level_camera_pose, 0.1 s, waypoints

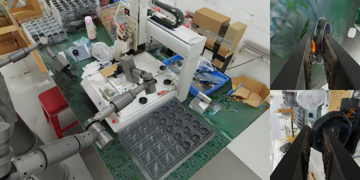R -92 745 885, -53 41 75, 27 91 -31, 11. L -487 963 1029, 61 70 -38, 60 -71 -37, 10. Camera 1007, 0 74 68, 100 0 0
R477686471447541575527591469011 L378741507561570462560429463010

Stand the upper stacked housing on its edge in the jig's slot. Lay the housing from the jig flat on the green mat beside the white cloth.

R477687472447542574527591468007 L378742507561571463560429462005
